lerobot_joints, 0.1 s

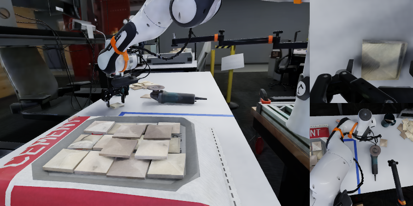R joints -18 74 -15 -53 16 137 4, 735 -366 10, 16 -12 -98, 59 81 0, 88. Camera 307 488 310, 22 -92 -31, -97 -22 -6
{"j1.pos": -17.7, "j2.pos": 74.1, "j3.pos": -15.1, "j4.pos": -52.9, "j5.pos": 16.4, "j6.pos": 136.7, "j7.pos": 4.3, "grip.pos": 100}

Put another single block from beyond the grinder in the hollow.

{"j1.pos": -17.8, "j2.pos": 74.3, "j3.pos": -15.0, "j4.pos": -52.8, "j5.pos": 16.2, "j6.pos": 137.0, "j7.pos": 4.4, "grip.pos": 100}
